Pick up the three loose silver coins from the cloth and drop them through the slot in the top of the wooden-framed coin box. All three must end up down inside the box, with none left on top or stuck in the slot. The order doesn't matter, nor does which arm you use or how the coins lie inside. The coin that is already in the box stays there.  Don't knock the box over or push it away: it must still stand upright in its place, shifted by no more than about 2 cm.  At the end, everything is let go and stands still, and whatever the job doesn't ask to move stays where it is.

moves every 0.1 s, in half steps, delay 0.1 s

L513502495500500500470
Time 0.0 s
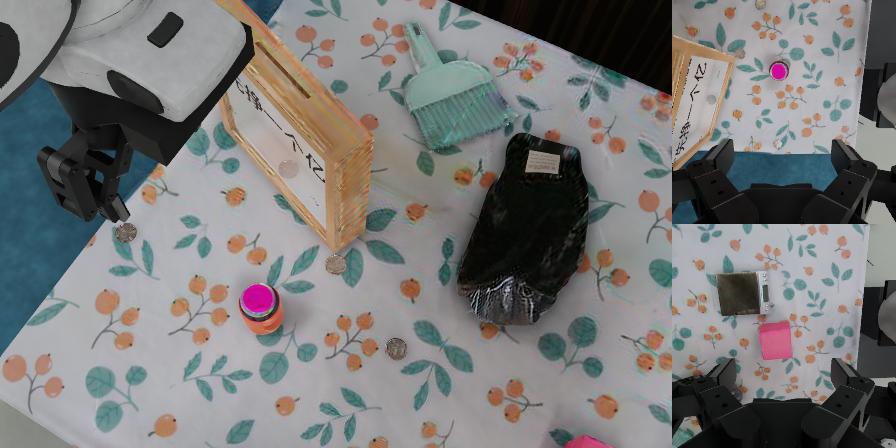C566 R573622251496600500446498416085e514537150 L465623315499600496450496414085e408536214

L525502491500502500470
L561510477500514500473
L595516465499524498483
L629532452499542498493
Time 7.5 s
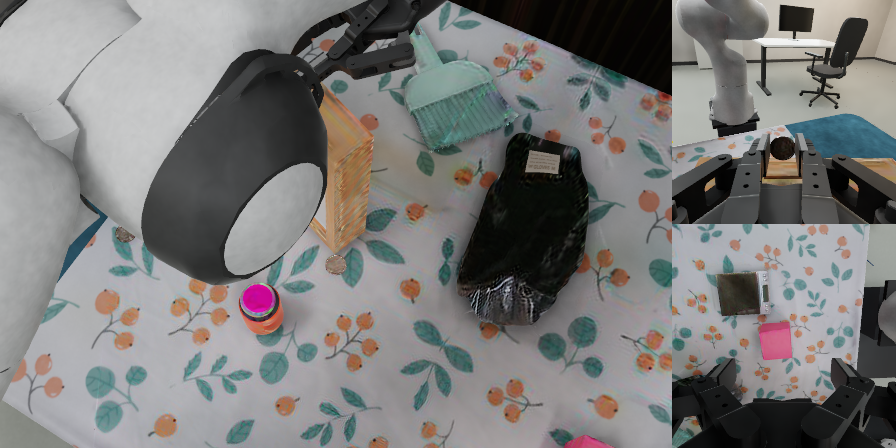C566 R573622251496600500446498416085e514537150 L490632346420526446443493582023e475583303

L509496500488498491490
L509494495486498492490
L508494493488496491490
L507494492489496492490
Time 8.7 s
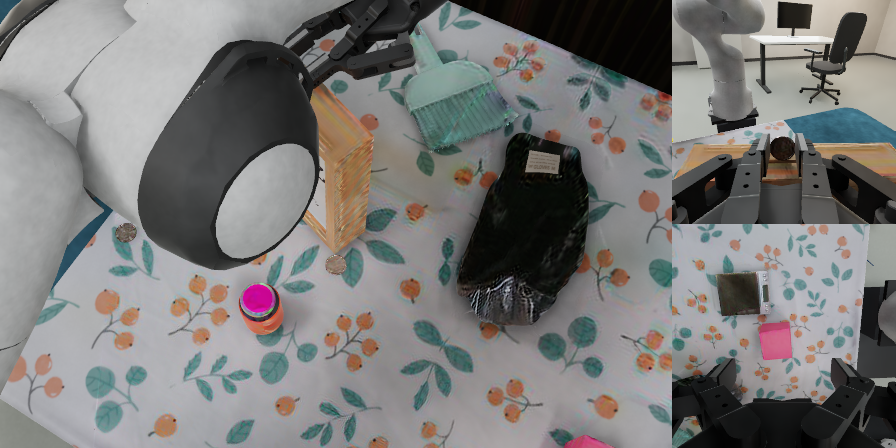C566 R573622251496600500446498416085e514537150 L491635348420527447443495582023e474587305

L506490490491496496490
L505490488491496496490
L504492491491496496490
L503496494494498497490
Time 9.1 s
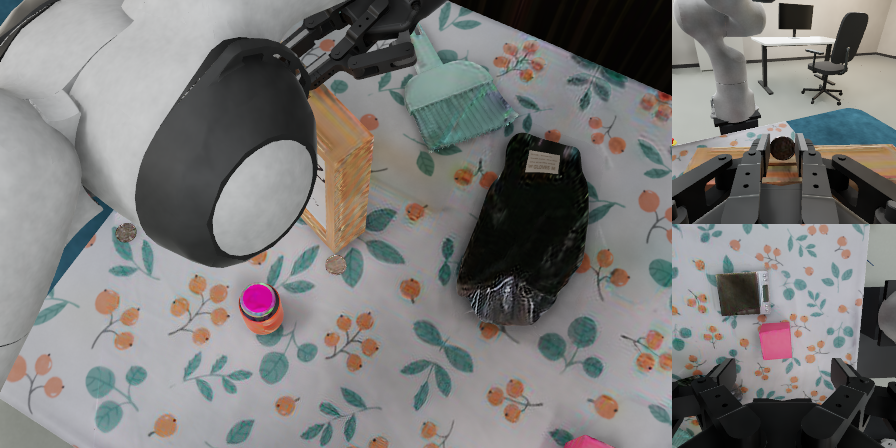C566 R573622251496600500446498416085e514537150 L491634347421527445443497582023e474587306

hold
hold
hold
hold
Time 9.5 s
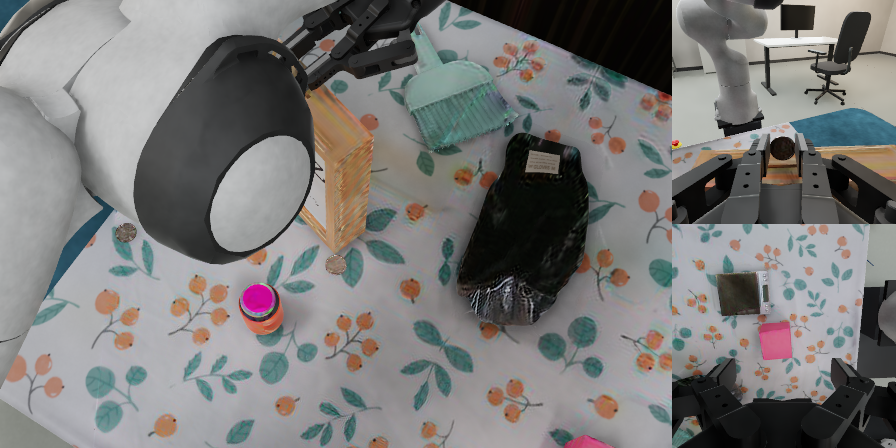C566 R573622251496600500446498416085e514537150 L491634347421526444442499581023e473588306

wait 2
L502502499
L503506501
L503506501
L503506501
L502504499
hold
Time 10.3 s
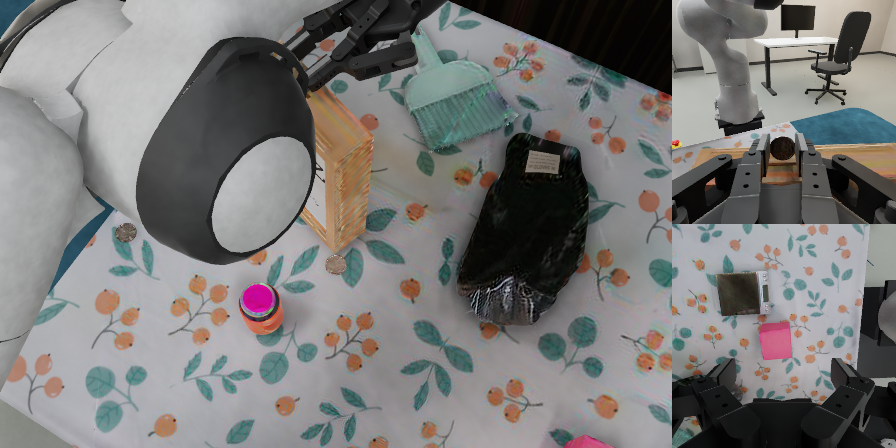C566 R573622251496600500446498416085e514537150 L491634347421526444442499581023e473589306

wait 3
L504508503501500497490
L506516506502502495490
L506516506
L504514507
L503512505
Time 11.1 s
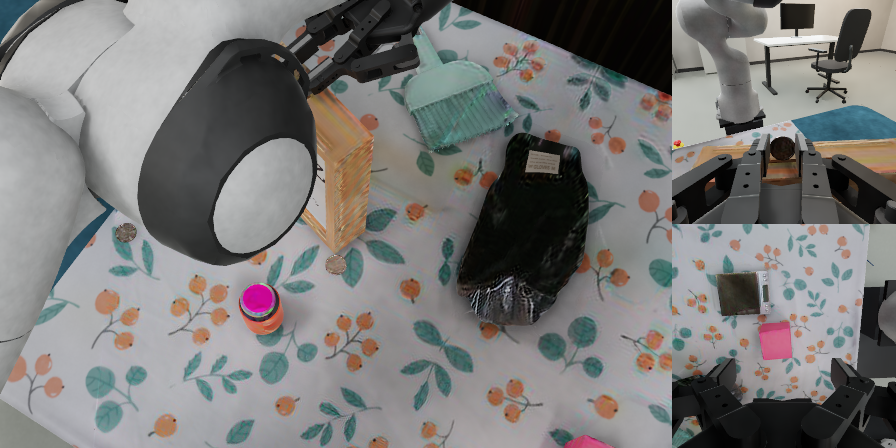C566 R573622251496600500446498416085e514537150 L492635347422527444442501582023e474589306

L503510505
L503508505
L503508505
L502506503
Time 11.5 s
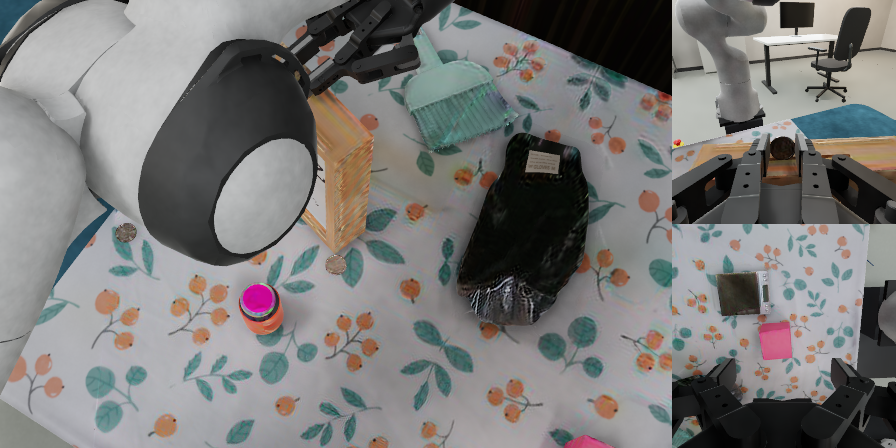C566 R573622251496600500446498416085e514537150 L492636347422527444442501582023e474589306

L501504502
hold
hold
hold
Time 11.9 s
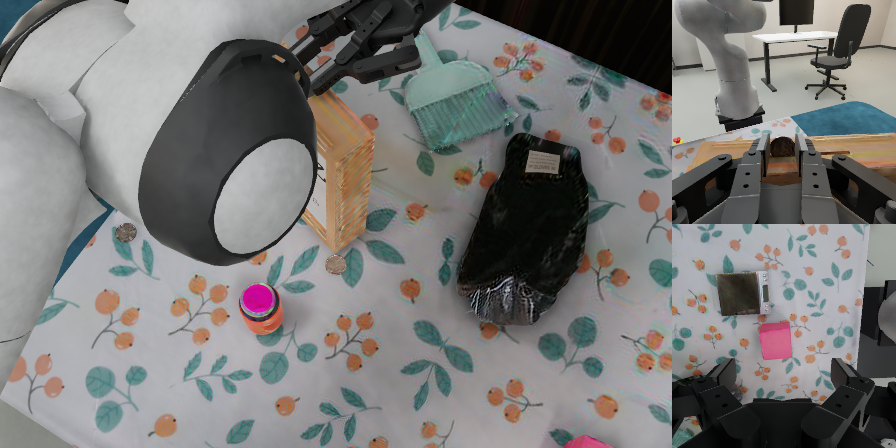C566 R573622251496600500446498416085e514537150 L492636347422528445442501582023e474589306

hold
L498500501500500500514
L498500501500500500514
L498500501500500500514
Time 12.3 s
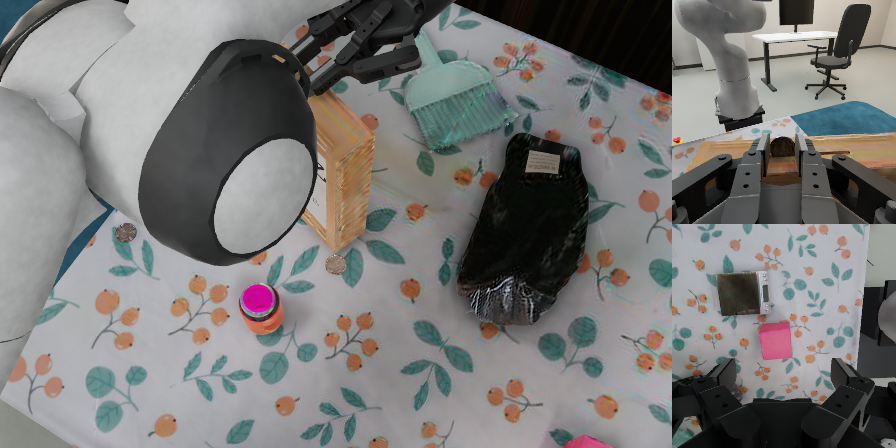C566 R573622251496600500446498416085e514537150 L492637347422529445443501582026e474589306

L497500499500500500506
hold
hold
hold
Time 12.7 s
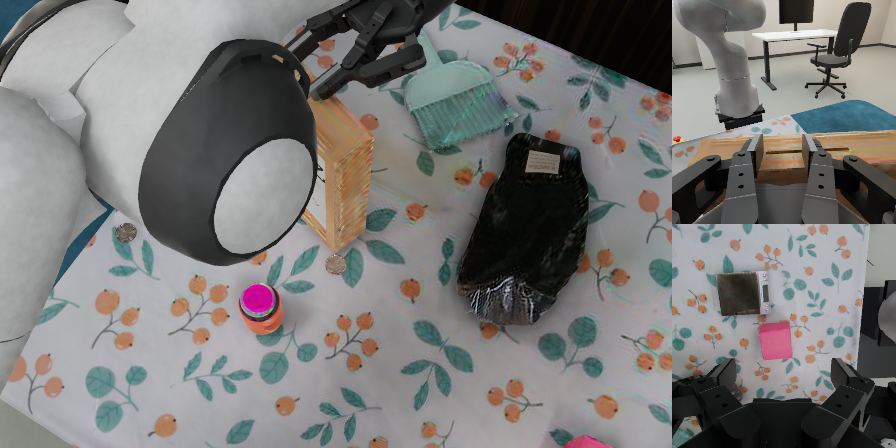C566 R573622251496600500446498416085e514537150 L492637347422529445443501582035e474589306

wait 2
L497496499
L498496501
L498496501
L498496501
L489488497501500502519
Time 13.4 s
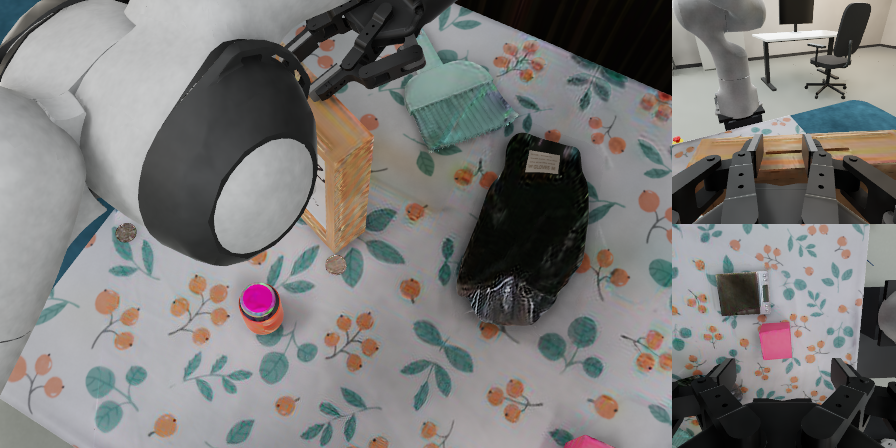C566 R573622251496600500446498416085e514537150 L492637347422529445443501582035e473589306

L481478495500500500519
L447472484507496496516
L419466474513494490507
L392476462527486483500e364298462
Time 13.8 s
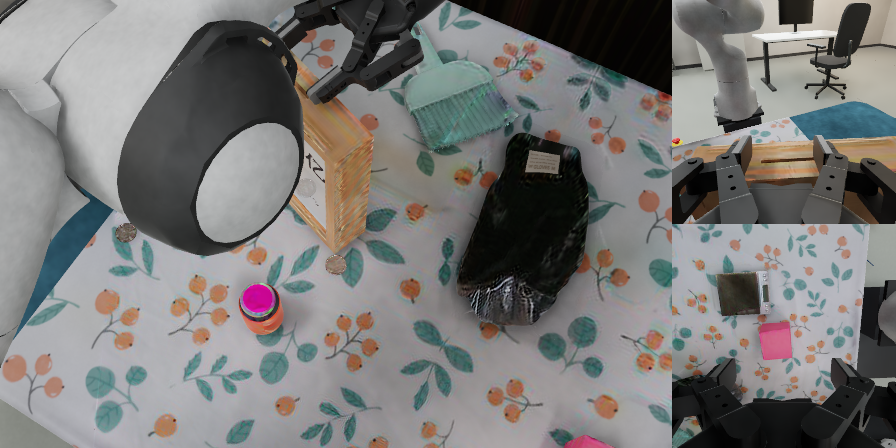C566 R573622251496600500446498416085e514537150 L489636347422530445442501582055e470583306

L403478458524486486500
L384492437530484483500
L374528415533484481500
L366554405540482477500
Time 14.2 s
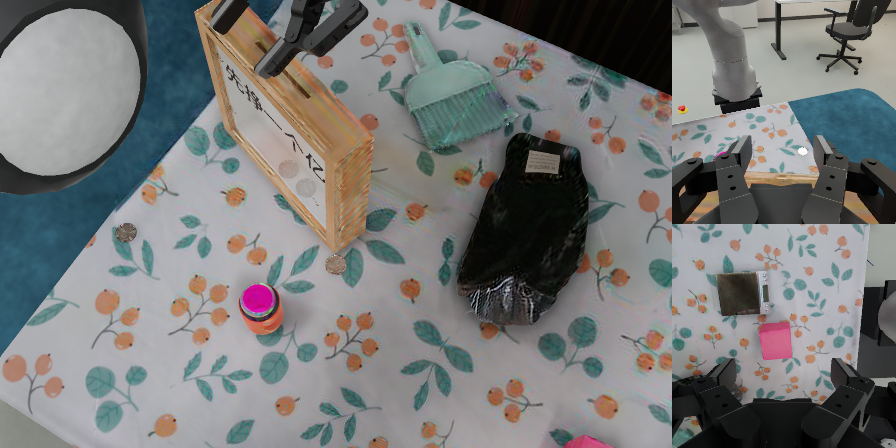C566 R573622251496600500446498416085e514537150 L478630350435551444434497575055e453560301

L353574390540478477500
L344600370537478479500
L343636352532478480500
L347666338529478482500
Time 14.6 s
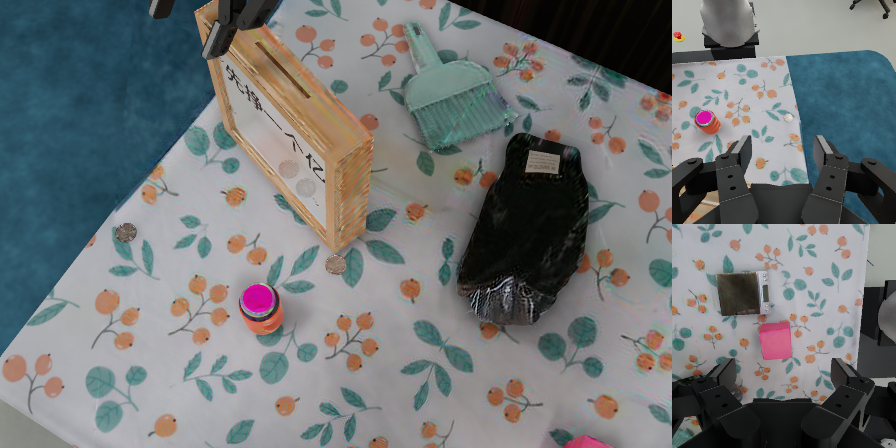C566 R573622251496600500446498416085e514537150 L464630354457580459423491563055e438540283

L357690332525478479500
L371700336526478476500
L397698354528480473500
L422678386537480468500
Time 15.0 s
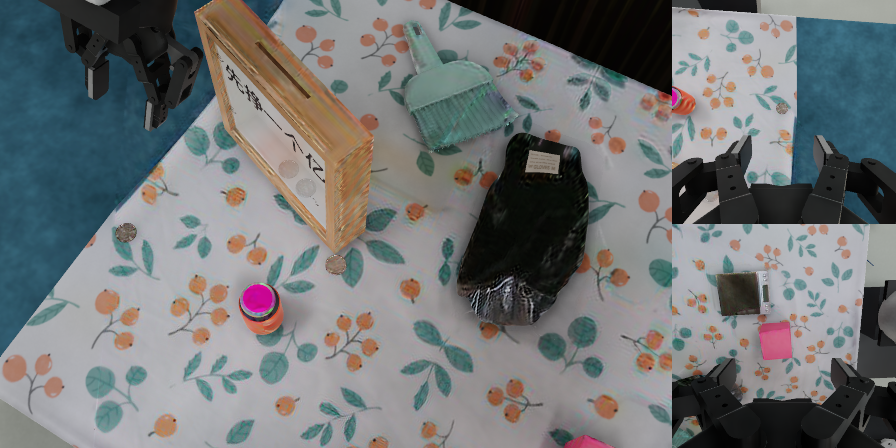C566 R573622251496600500446498416085e514537150 L447651342475593472413491548055e431531262

L455648436543482467500
L476620481549484468500
L491600505537492477500
L502592515524498486500
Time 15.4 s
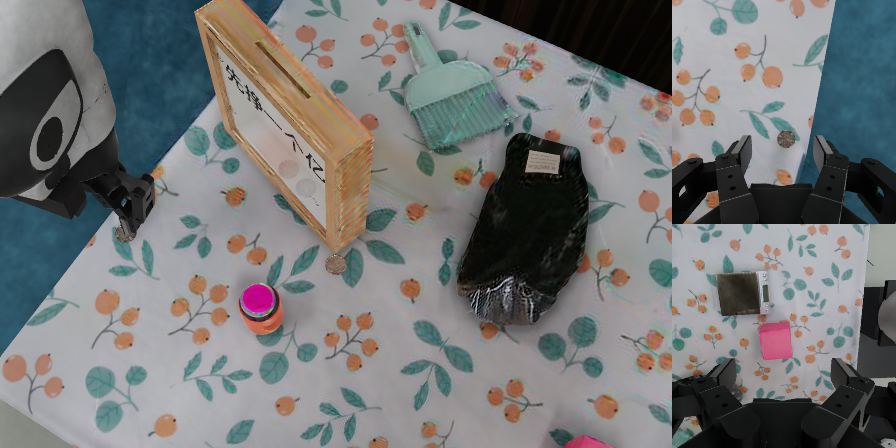C566 R573622251496600500446498416085e514537150 L437677329494599489406498534055e428530257

L510582522512504493500
L517576530504506495500
L517562534501508497500
L517548534502508499500
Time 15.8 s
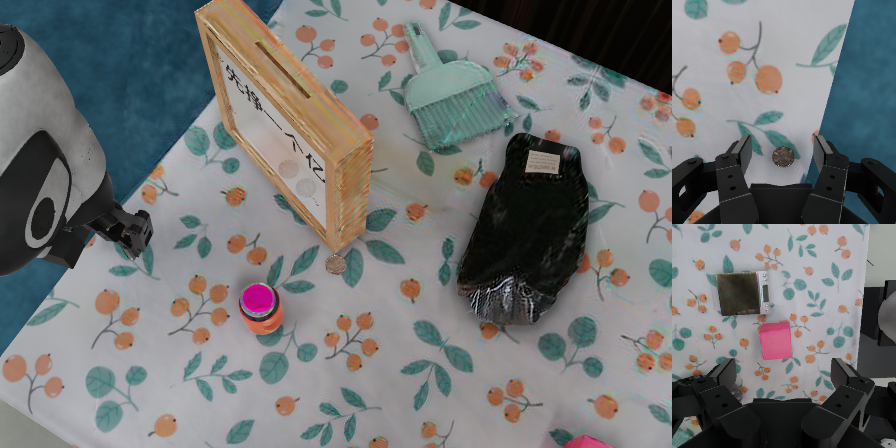C566 R573622251496600500446498416085e514537150 L436687327498600497405499531055e427531265

L517530539502508499500
L518518540502506499500
L520510539500506500500
L517506539501506502500
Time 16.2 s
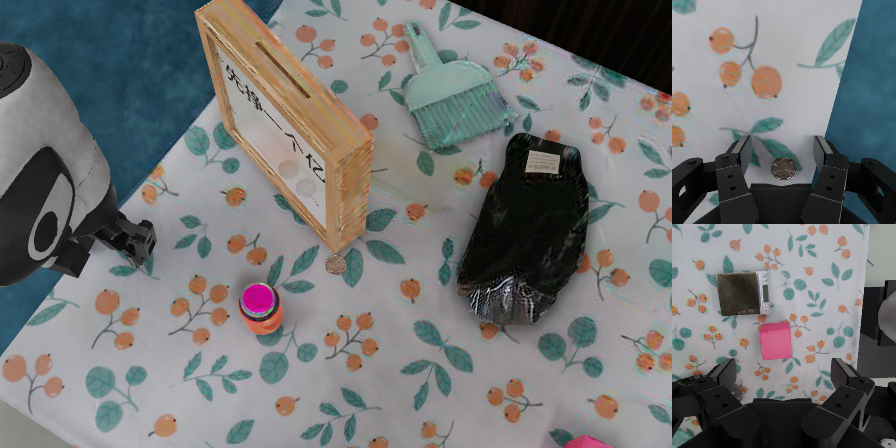C566 R573622251496600500446498416085e514537150 L436692326499600497405500532055e427533272

L518506536501506502500
L517506534500508500500
L517506530500506500500
L514506522
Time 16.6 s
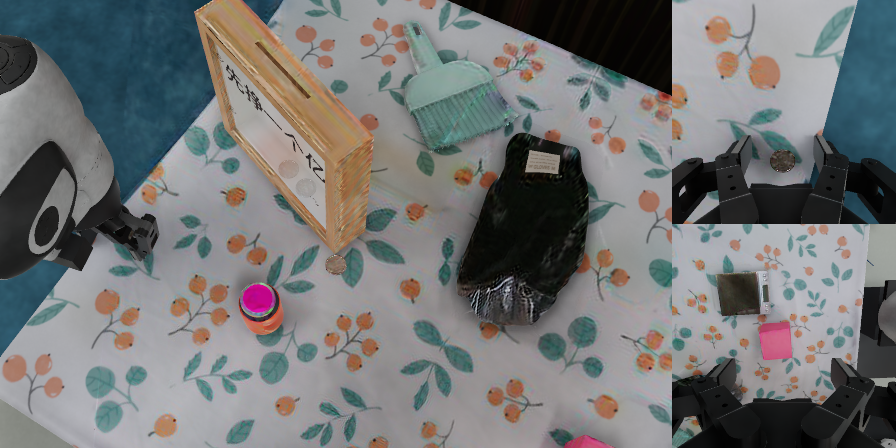C566 R573622251496600500446498416085e514537150 L436693329499600498406500533055e426534273

L511504512
L508500502
L505498497
L502496495
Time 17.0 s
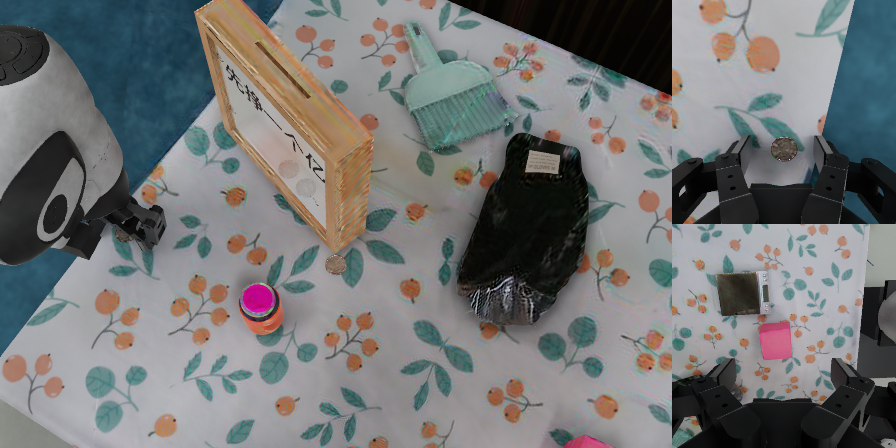C566 R573622251496600500446498416085e514537150 L438694332499600497406500535055e426535276

L500494496
L498494497
L498494497
L499494498
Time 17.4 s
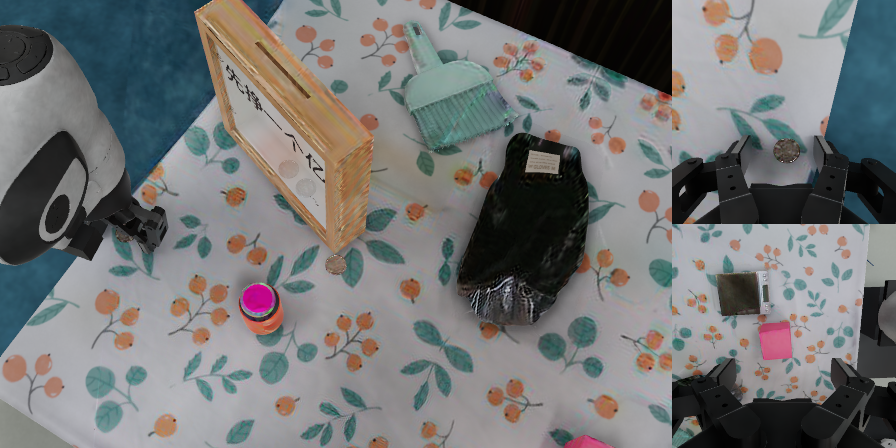C566 R573622251496600500446498416085e514537150 L438694331499600497406500534055e427535276

L499494498
L499494498
L499494498
L498496497
L498498497
L498500497
